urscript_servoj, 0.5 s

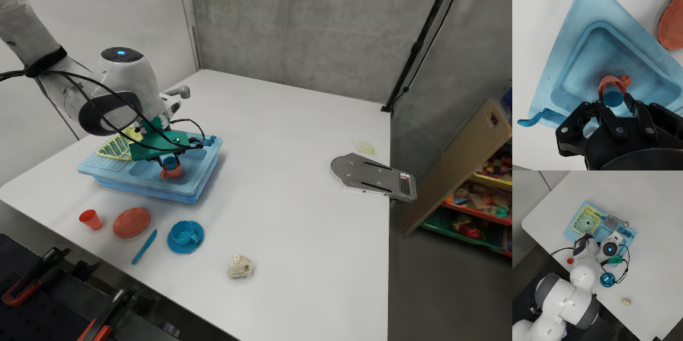R joints 4 38 6 -127 24 173 -58, 561 95 95, 15 14 -98, -70 71 0, 47. Camera 203 -357 563, 65 27 -71, 40 -92 1
servoj([0.0742, 0.6697, 0.1029, -2.2080, 0.4127, 3.0212, -1.0131])
rq_move(119)

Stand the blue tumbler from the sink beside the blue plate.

servoj([0.0772, 0.6669, 0.1021, -2.2055, 0.4131, 3.0188, -1.0108])
rq_move(254)
